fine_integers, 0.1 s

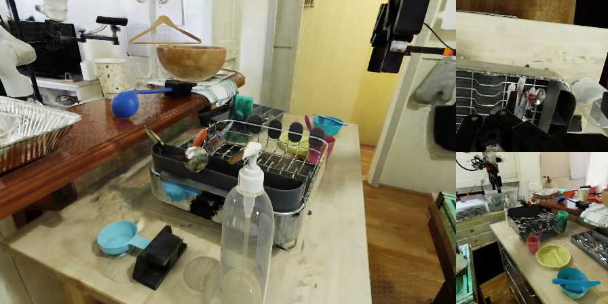R 361 152 327, 2 14 -99, -13 98 14, 84. Camera 399 615 390, 36 -82 -44, -91 -42 3
36082,15202,32749,-2042,31014,2244,8421

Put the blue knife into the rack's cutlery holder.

36234,10500,31810,-1422,30813,1801,8422
